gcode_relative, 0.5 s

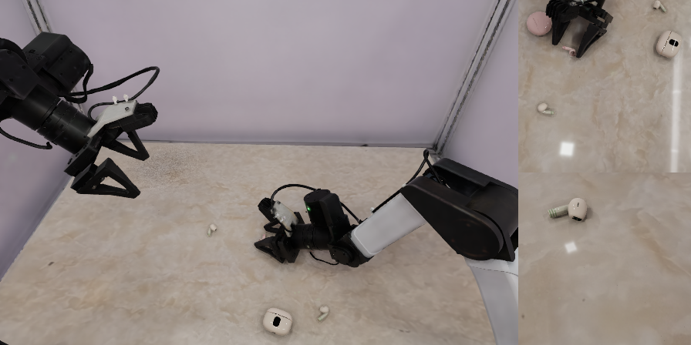R 354 -5 16, 35 81 -47, 92 -40 0, 50. L 257 207 304, 8 -64 -77, -99 -14 2, 89. Camera -146 -6 657, 75 2 -66, 3 -100 0

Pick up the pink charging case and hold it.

T1 G91 G1 X0.2 Y0.2 Z0.0 A0.0 B0.0 C0.0 S49.7
